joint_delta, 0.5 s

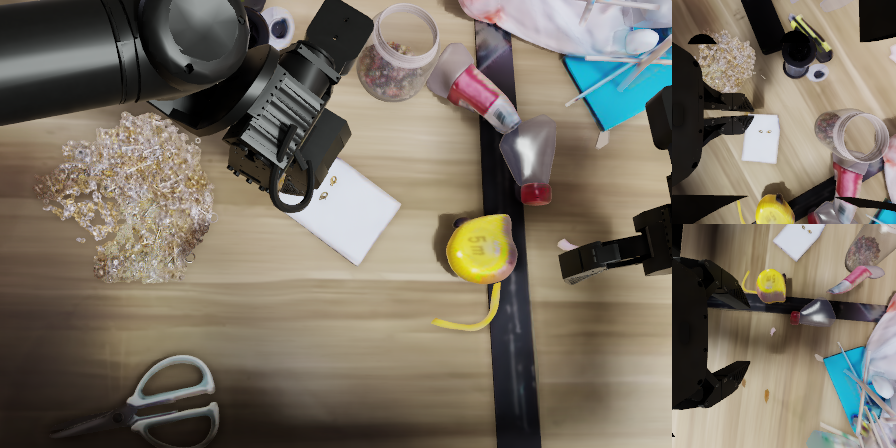R joints -77 -91 87 -110 -136 68 -47, 292 -420 71, -2 1 -100, 9 -100 -1, 100. L joints -88 11 -101 -80 155 47 67, 397 -75 54, 5 -1 -100, -53 -85 -2, 8. Camera 155 -5 861, 23 -15 -96, -3 -99 14

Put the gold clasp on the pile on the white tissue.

R500500500500500500500499 L535468513482501422532496
